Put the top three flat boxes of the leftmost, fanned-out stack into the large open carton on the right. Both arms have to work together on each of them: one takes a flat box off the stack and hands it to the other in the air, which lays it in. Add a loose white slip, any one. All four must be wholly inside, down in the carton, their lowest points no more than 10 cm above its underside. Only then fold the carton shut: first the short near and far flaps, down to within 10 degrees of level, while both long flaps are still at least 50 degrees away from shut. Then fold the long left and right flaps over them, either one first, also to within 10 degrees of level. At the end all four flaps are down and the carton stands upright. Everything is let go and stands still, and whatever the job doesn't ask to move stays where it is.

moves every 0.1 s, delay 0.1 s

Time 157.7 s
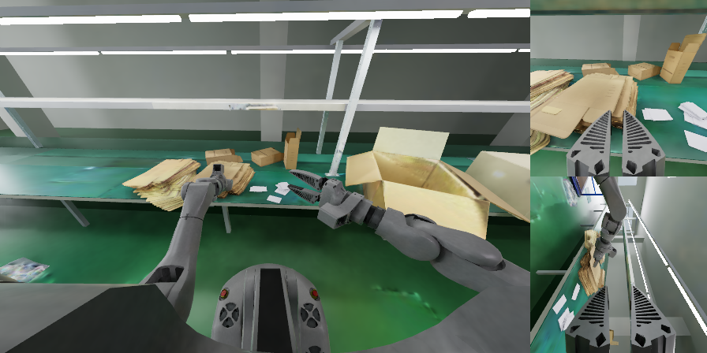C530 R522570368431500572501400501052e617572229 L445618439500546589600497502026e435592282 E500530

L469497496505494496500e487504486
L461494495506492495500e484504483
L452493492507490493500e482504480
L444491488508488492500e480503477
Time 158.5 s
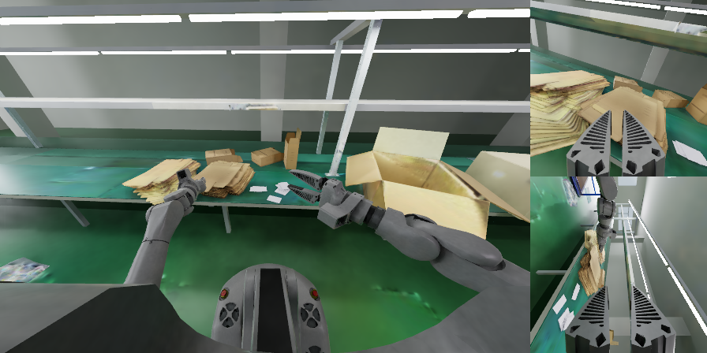C530 R522570368431500572501400501052e617572229 L402610430478528593590470531026e420593266 E500530

L414488461508481488500e476495470
L414490456507480488500e476492471
L416492451507480487500e476490471
L419494447506480486500e476488472
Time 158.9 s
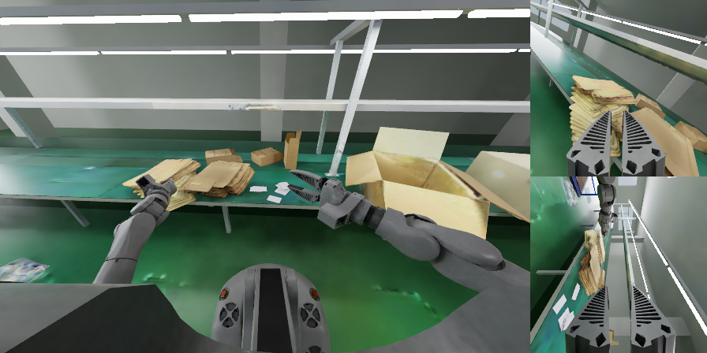C530 R522570368431500572501400501052e617572229 L366606414457525587570449550026e411591255 E500530

L424497445505480486500e478486474
L431500445505481486500e479485476
L439503446504482486500e481485477
L448505448503483486500e482484480
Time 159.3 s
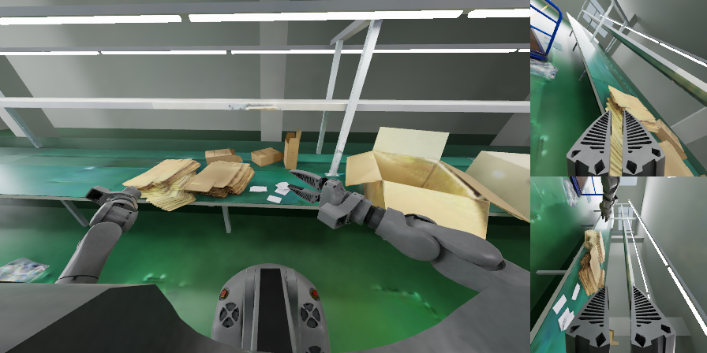C530 R522570368431500572501400501052e617572229 L336606391440531574540432561026e402585245 E500530

L457507453502485486500e484484482
L465508457502487487500e486485484
L474508463502489489500e488486486
L481508469501491490500e490488489
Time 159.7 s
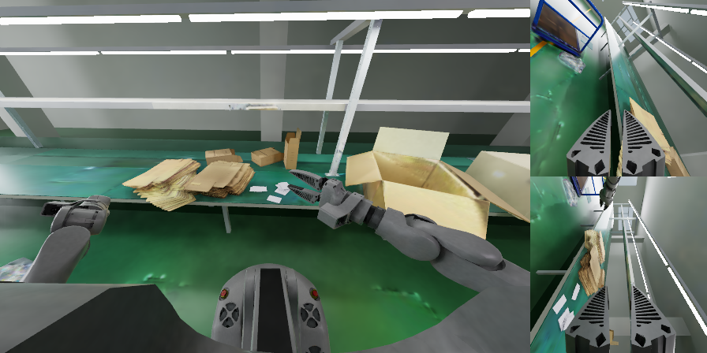C530 R522570368431500572501400501052e617572229 L321609374433541562513424564026e396580239 E500530

L486507475500493492500e492490492
L492505483500495494500e494492494
L497503491500497497500e496495497
L499500497e499498499
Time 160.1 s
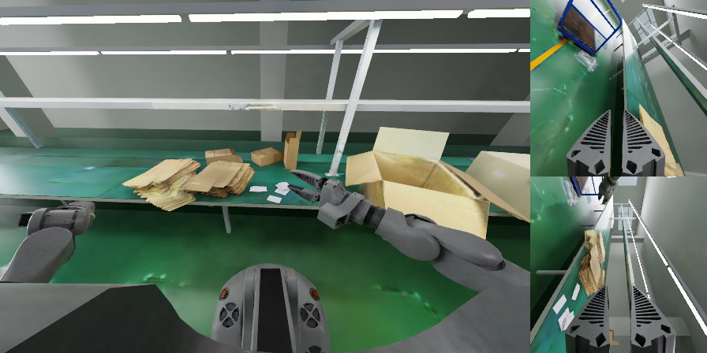C530 R522570368431500572501400501052e617572229 L316612366432547556501424564026e394576236 E500530

hold
L502500501
L502501501
L502500501
L502500501
hold
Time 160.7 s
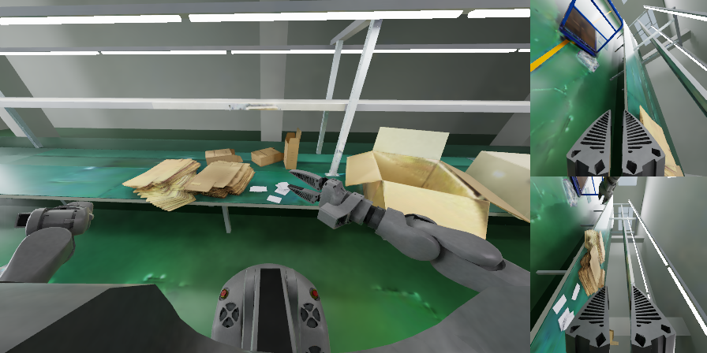C530 R522570368430500572501400501052e617572230 L316611366432547556500424564026e393576236 E500530

hold
B505499500
B510498499
B515498498
B518497497
B520496497
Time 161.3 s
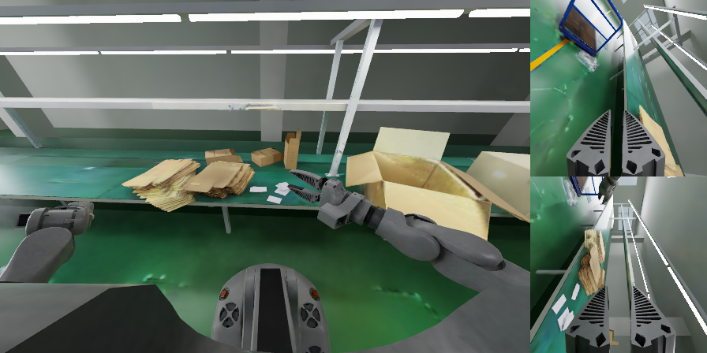C530 R522570369431500572501400501052e617572230 L317612367432547557501424565026e393576237 E500530

B520495497
B521495497
B521495497
B521495497
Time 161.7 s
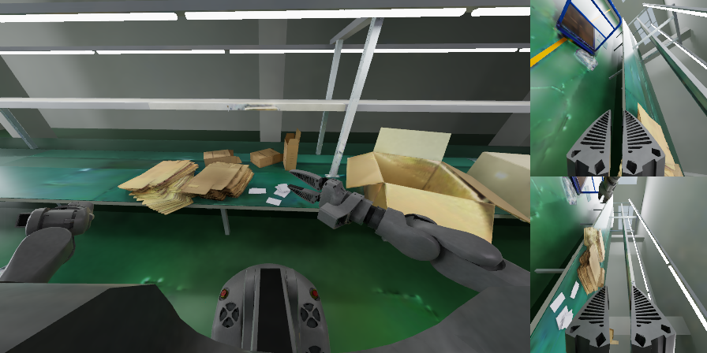C531 R523572367430500572501400501052e619575229 L318614364432547556500424565026e395579234 E500530

B521495497
B521495497
B521495497
B521495497
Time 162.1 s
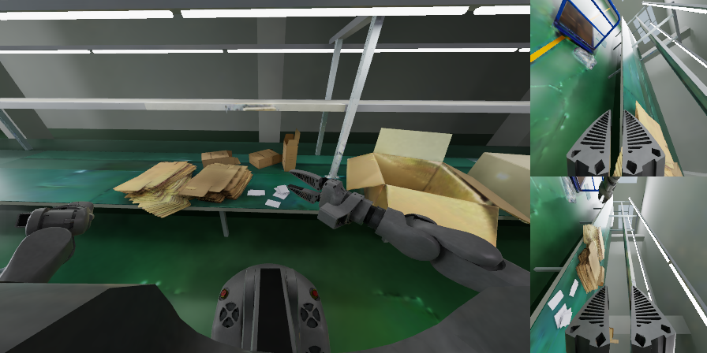C530 R525570367430500571501400501052e621573230 L320612364432547556500424565026e397576235 E500530

B521495496
B521495497
B520495497
B520495497
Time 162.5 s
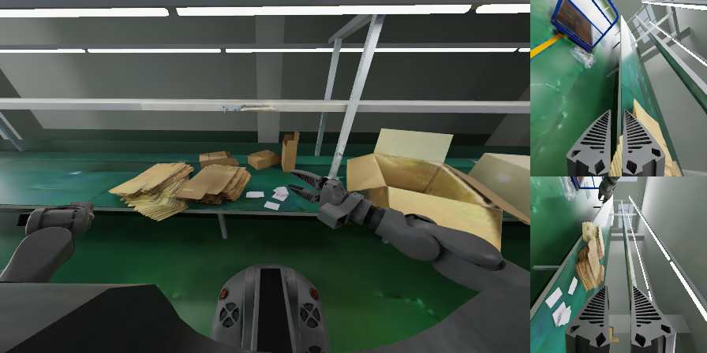C530 R526568364430500571501400501052e622570227 L320610361432547556500424565026e398574232 E500530

B520495497
B521495497
B521495496
B521495496
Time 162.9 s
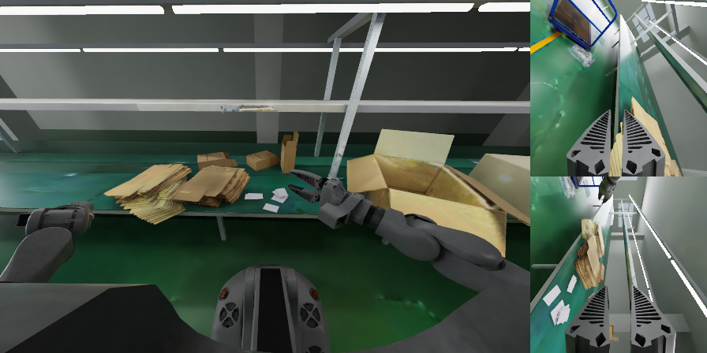C530 R522570367429500571501400501052e619573230 L317612362432547555499424565026e396577234 E500530

B521495497
B521495497
B521495497
B521495497
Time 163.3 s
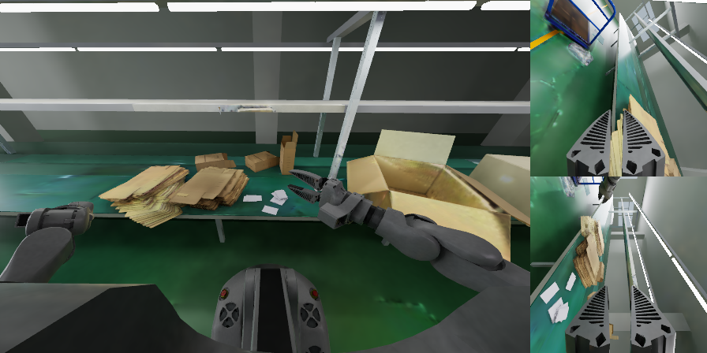C531 R523570369430500571501400501052e619572231 L317612365432547556500424565026e396576236 E500530

B521495497
B521494497
B521494497
B521495496
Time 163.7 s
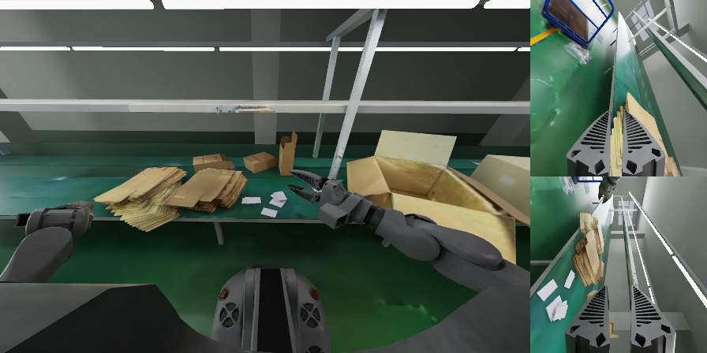C530 R524570369430500571501400501052e621572231 L319612365432547556500424565026e397576236 E500530

B521495497
B521495497
B521495497
B521495497
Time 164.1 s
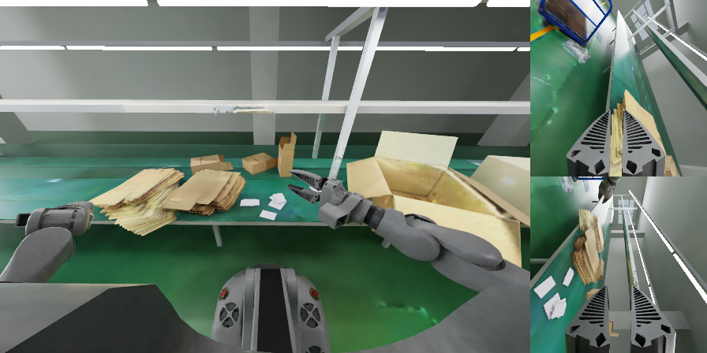C530 R521567369429500571501400501052e618570232 L316609364432547555500424565026e395574236 E500530

B521495496
B520495496
B520495497
B520495497
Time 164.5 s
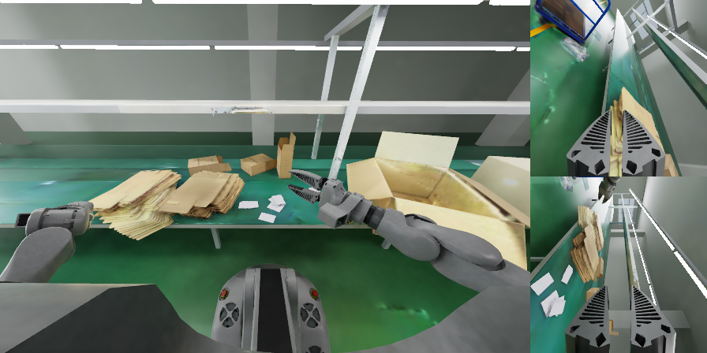C531 R523571368430500571501400501052e619574231 L317613365432547556500424565026e395578236 E500530

B521495497
B521495497
B521495497
B521495497
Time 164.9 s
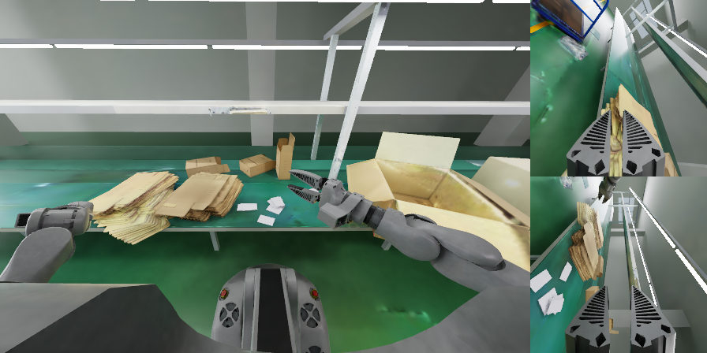C530 R521570366430500571501400501052e617573228 L315612362432547556500424565026e393577233 E500530

B521495497
B521495496
B521495497
B521495497
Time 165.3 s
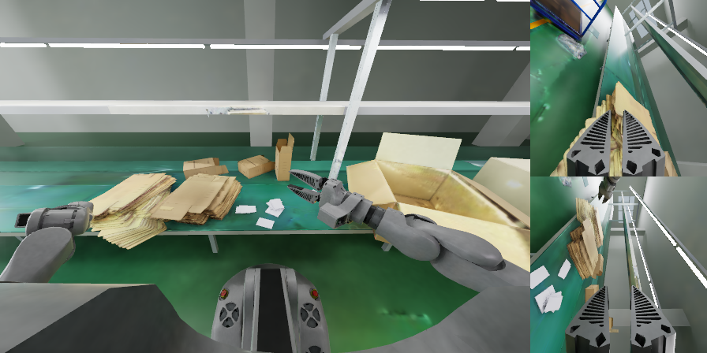C530 R522570369429500571501400501052e619572233 L316612364432547555499424565026e395576236 E500530

B521495497
B521495497
B521495496
B521495496
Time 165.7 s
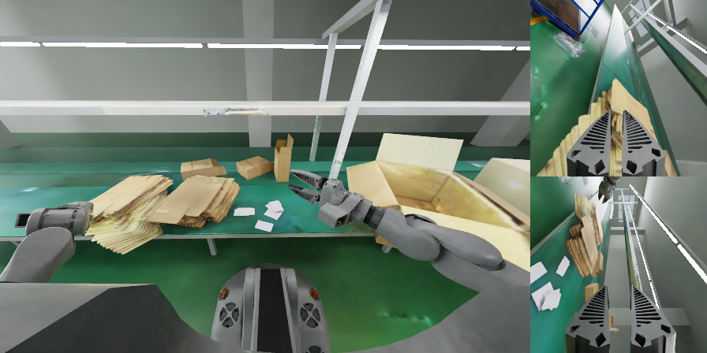C530 R523568366430500572501400501052e619571228 L318610364432547556500424565026e395575234 E500530

B521495496
B521495497
B521495497
B521494497
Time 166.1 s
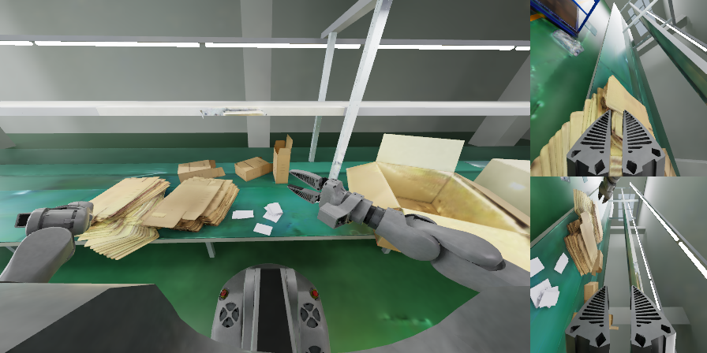C531 R521571366431500572501400501052e616573228 L315613365432547557501424565026e392577235 E500530

B516495498
B511496499
B506497499
hold
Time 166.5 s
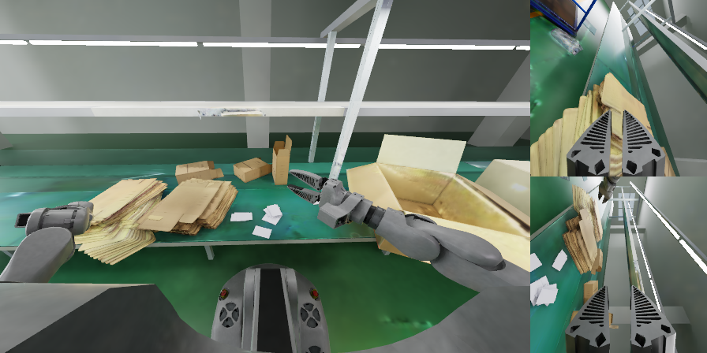C530 R522574366430500571501400501052e618576228 L317615362432547556500424565026e395580233 E500530

hold
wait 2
L499502499503499500500
L498503498505498500500
L495505494511495500500
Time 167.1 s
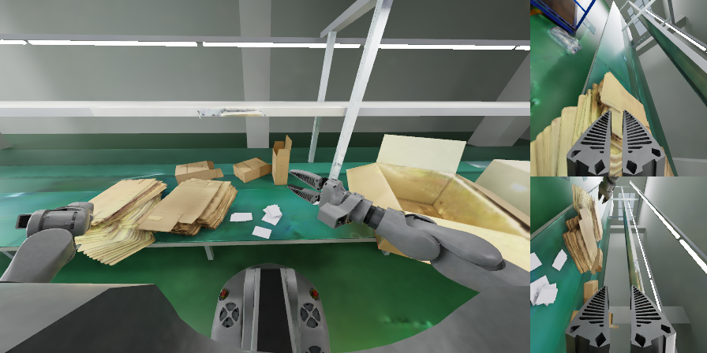C530 R524572367429500571501400501052e621575230 L318614362431546557499421562026e400581232 E500530

L493507493515493501500
L492512490516492500500
L492511490516491500500
L492511490517491501500
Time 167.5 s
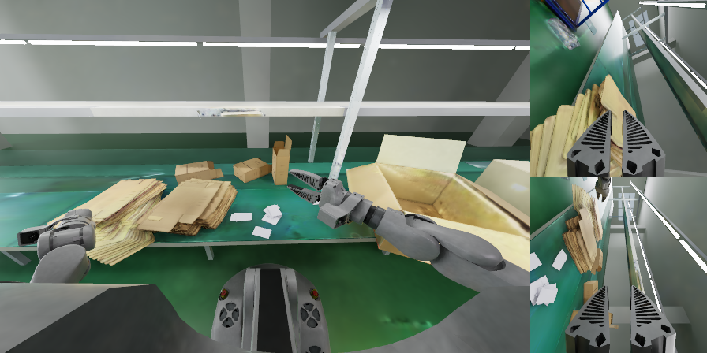C530 R524572367429500571501400501052e621575230 L316617359425531558495409542026e408588232 E500530

L492511490517492501500
L493514491517492499500
L493513492516492499500
L496509495510494500500
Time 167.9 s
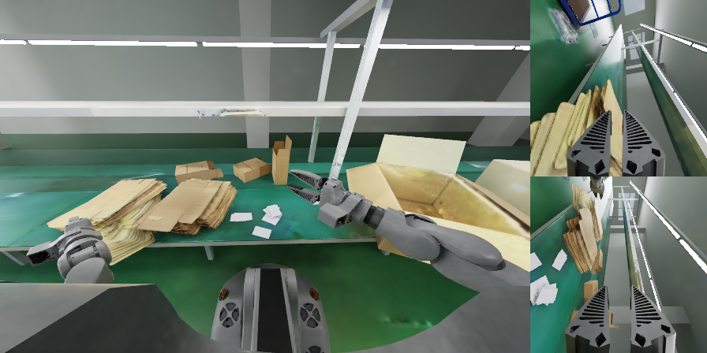C530 R524572367429500571501400501052e621575230 L313620357419516556493402518026e418595235 E500530

L498509497507496499500
L498508499508496499500
L497508499507496500500
L498508500506497500500
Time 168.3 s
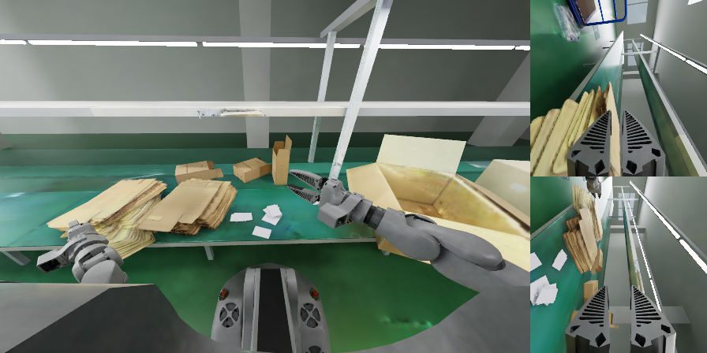C530 R524572367429500571501400501052e621575230 L312623356416510553492401507026e423598239 E500530

L498507499505497499500
L499507501505498499500
L499506501506498500500
L499505501504498500500
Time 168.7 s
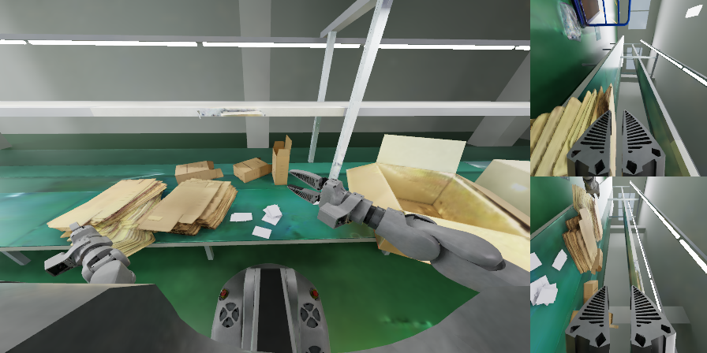C530 R524572367429500571501400501052e621575230 L312625356414506551492400499026e425599242 E500530

L500503501
hold
hold
hold
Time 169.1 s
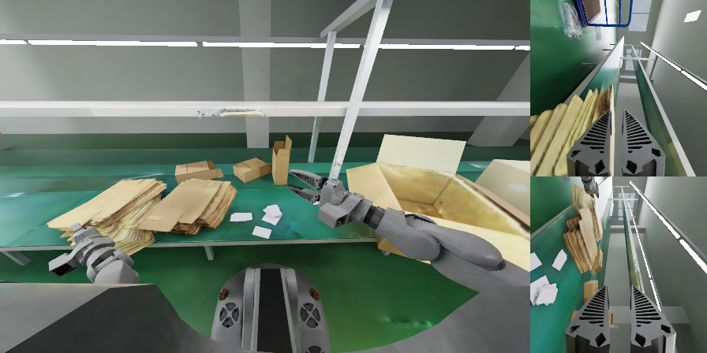C530 R524572367429500571501400501052e621575230 L312625357414506551492400497026e426599244 E500530

L498503500
L496505501
L494507504
L493508506
L493509507
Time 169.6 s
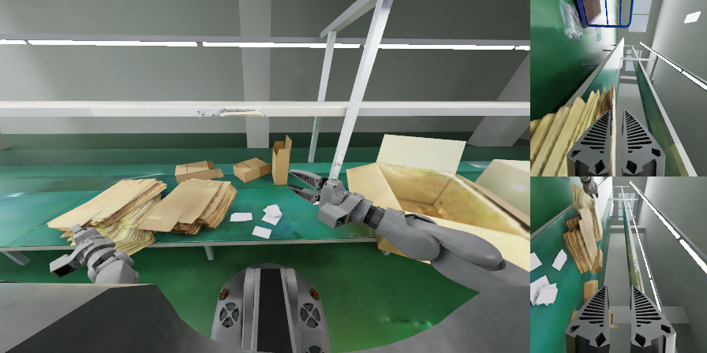C530 R524572367429500571501400501052e621575230 L310629357414506550492400497026e425599246 E500530

L492508507
L491504507
L491501507
L491500507
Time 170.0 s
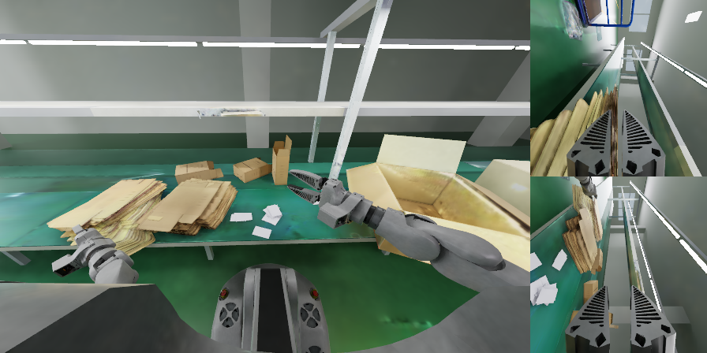C530 R524572367429500571501400501052e621575230 L306631359414506550491400497026e422598250 E500530

L490500507
L492499506
L495498505
L498499503500500500495
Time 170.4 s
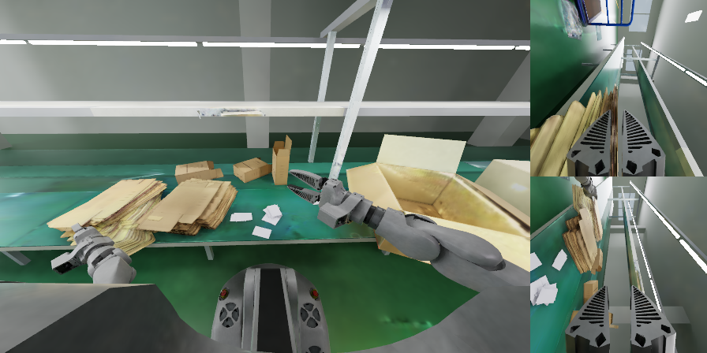C530 R524572367429500571501400501052e621575230 L304631361414506550491400497026e420597252 E500530

L499499501500500500495
L499500500500500500489
L500500500500500500491
L500500500500500500491
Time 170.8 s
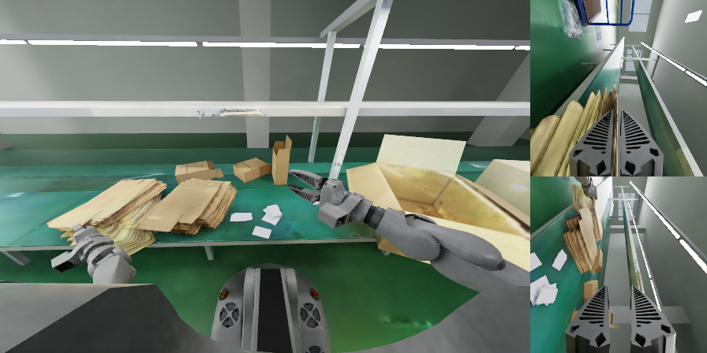C530 R524572367429500571501400501052e621575230 L303631362414506550492400497012e420596253 E500530

L500500500500500500494
L500500500500500500492
hold
hold
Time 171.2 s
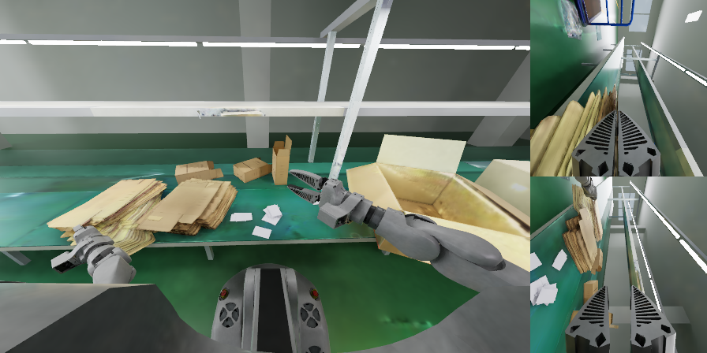C530 R524572367429500571501400501052e621575230 L303631362414506550492400497002e420597253 E500530

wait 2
L501500500
L501500499
L504500494500498500497
L508500489500497500497
L510500486499497500497
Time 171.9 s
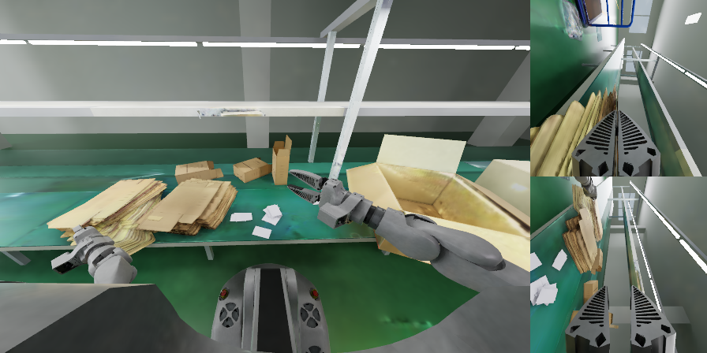C530 R524572367429500571501400501052e621575230 L305631359413506548491400496002e422597251 E500530

L511500486499497500497
L511499486499497500497
L511500486499497500497
L509500488499497501514
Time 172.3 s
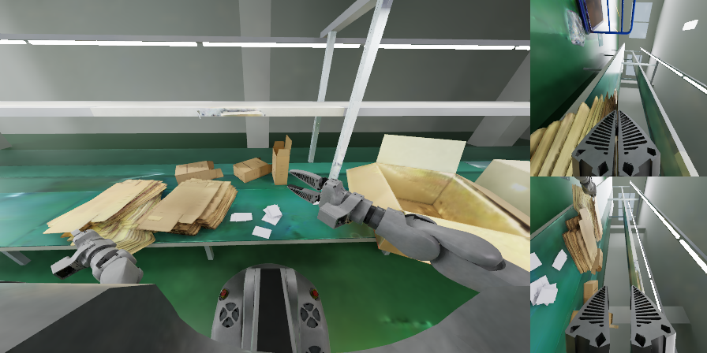C531 R524572367429500571501400501052e621575230 L309631354411507544491400497002e426599248 E500530

L508501491
L505500496500499501506
L502501498
L501501500499499500505
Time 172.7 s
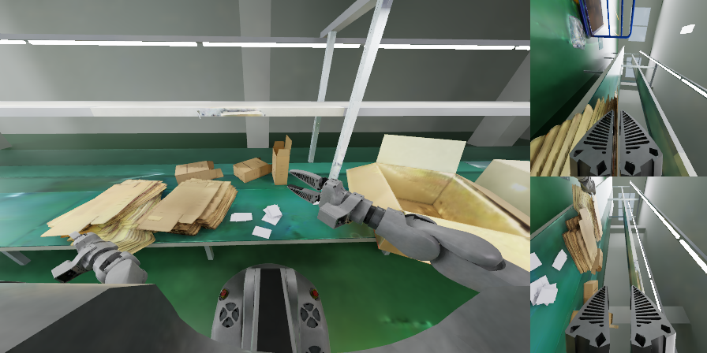C530 R524572367429500571501400501052e621575230 L310631351410506543492400496012e428600247 E500530

L501502500499500500507
L501502501500500500510
L500502501500500500507
L496502504500502500500
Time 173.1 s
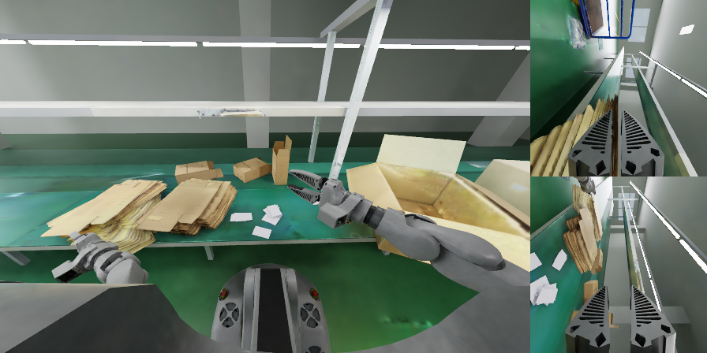C531 R524572367429500571501400501052e621575230 L310632351410507542491400497022e428600247 E500530

L492501507500504500500
L492500505500503501500
L494501504500503501500
L495501504
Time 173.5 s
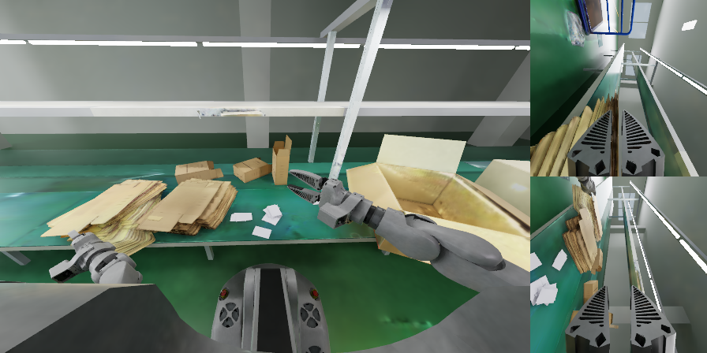C531 R524572367429500571501400501052e621575230 L308632353412506546491400497023e425599247 E500530

L494501503500502500500
L494501504500502500500
L495500504500502500500
L496500503500502500500
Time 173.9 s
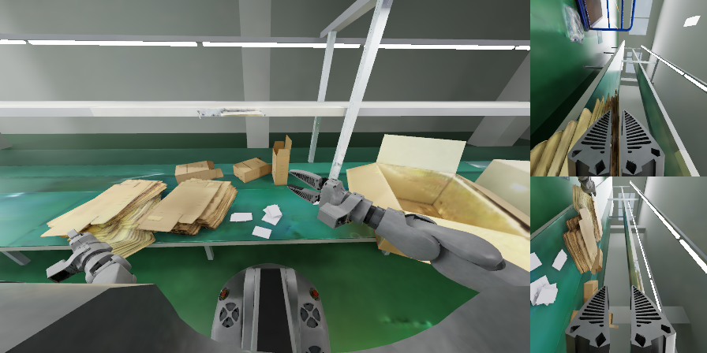C531 R524572367429500571501400501052e621575230 L305632355413506549491400497023e423598247 E500530

L496501503
L498502501500501500486
L499500501500501501486
L500500500500501501494
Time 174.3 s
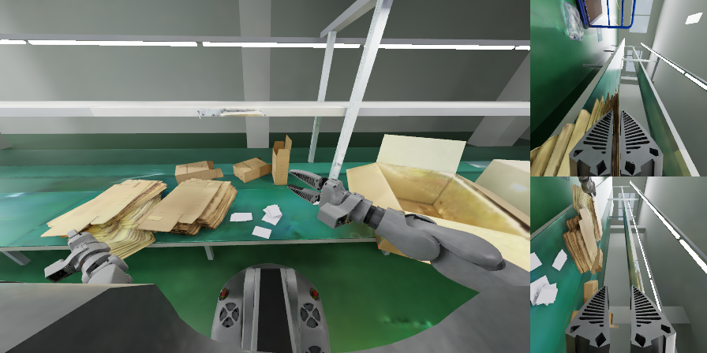C531 R524572367429500571501400501052e621575230 L305632355414506550492400497007e422598247 E500530

hold
hold
hold
L500501500500500500492
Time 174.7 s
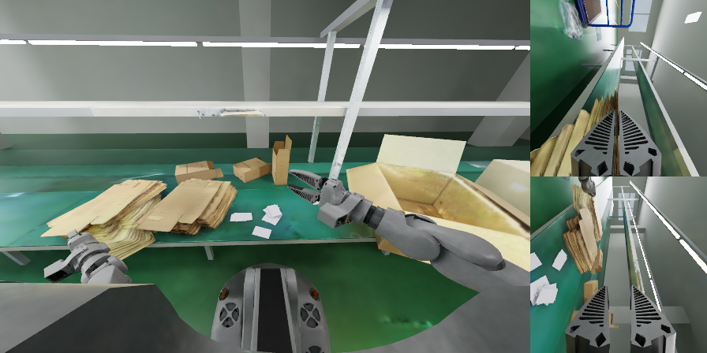C531 R524572367429500571501400501052e621575230 L305632355414505551492400497007e422598247 E500530

L500501500500500500492
hold
hold
hold
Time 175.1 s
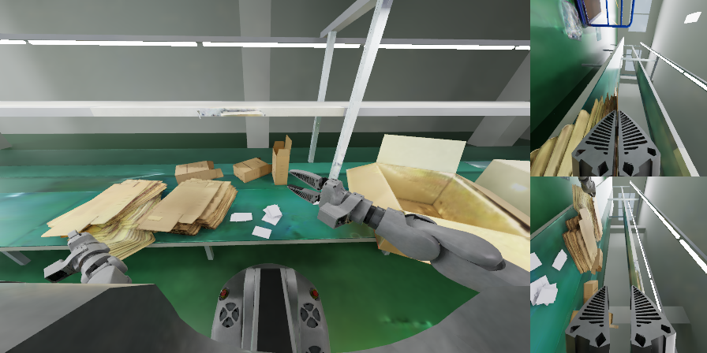C531 R524572367429500571501400501052e621575230 L305632355414505551492400497003e422598246 E500530

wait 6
L500496499
L499491498
L498481496
L498473494
L502470495
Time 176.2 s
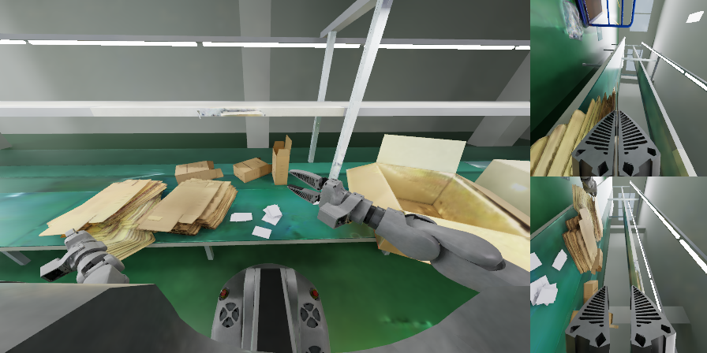C531 R524572367429500571501400501052e621575230 L304627354414506551490401496003e422598243 E500530

L506472497499502501497
L515475503500504501497
L521476507500505502497
L526479511500506502497
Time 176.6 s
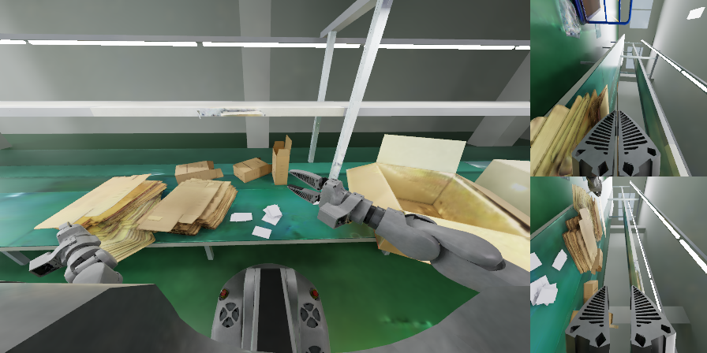C531 R524572367429500571501400501052e621575230 L309618355417506555491400497003e423598238 E500530

L528480511500507502497
L530481512500508501497
L530481513500508501497
L530481514500508502497
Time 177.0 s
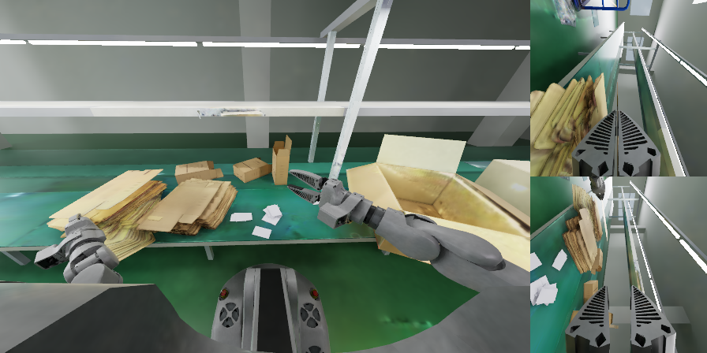C531 R524572367429500571501400501052e621575230 L321611360422506563491400497003e424597232 E500530

L531481513500508502497
L531481513500507502497
L531481513500507502497
L531481513500508501497
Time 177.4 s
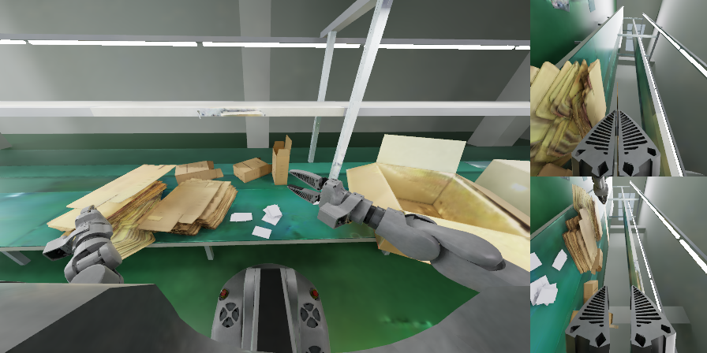C531 R524572367429500571501400501052e621575230 L333604365429505571492400498003e425597227 E500530

L531482513500508501497
L532483513500509502497
L532484513501509502497
L533485512501509501497
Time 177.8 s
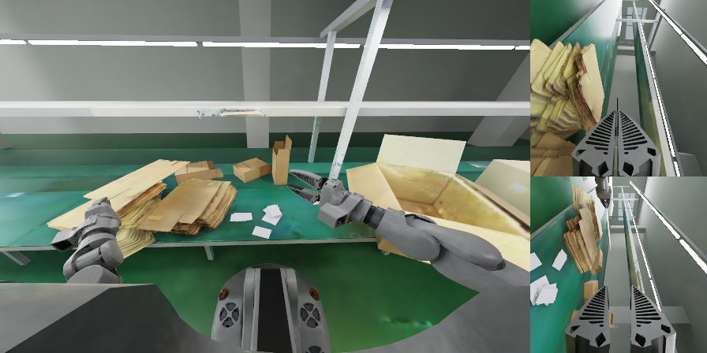C531 R524572367429500571501400501052e621575230 L345599370438504578493400499003e424595223 E500530

L534486512500509501497
L534487512500509501497
L534487512501509501497
L535488512501510501497
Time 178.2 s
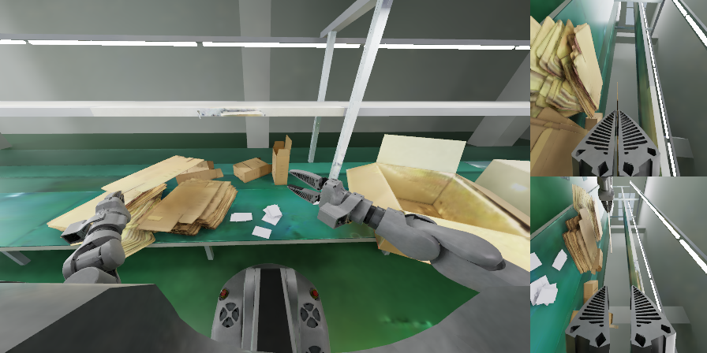C531 R524572367429500571501400501052e621575230 L358594375448503585493400499003e423594220 E500530

L536489512500510501497
L536490511500510501497
L536490511501510501497
L536491511501511501497
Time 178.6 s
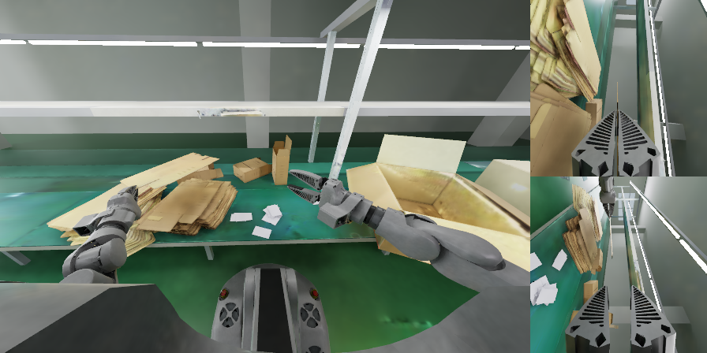C531 R524572367429500571501400501052e621575230 L371591379460503592493400500003e421592218 E500530

L537490510501511502497
L536489510501510502497
L537490510501510501497
L537490510501510501497
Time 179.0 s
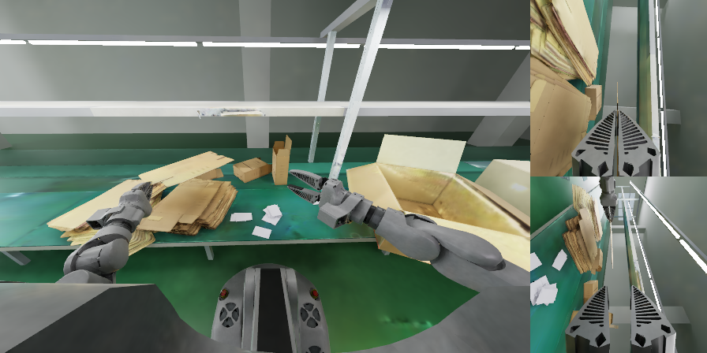C531 R524572367429500571501400501052e621575230 L385588383474502597494400500003e418590216 E500530

L537491511500511501497
L537491511500511501497
L536490510501510502497
L537490510501510501497
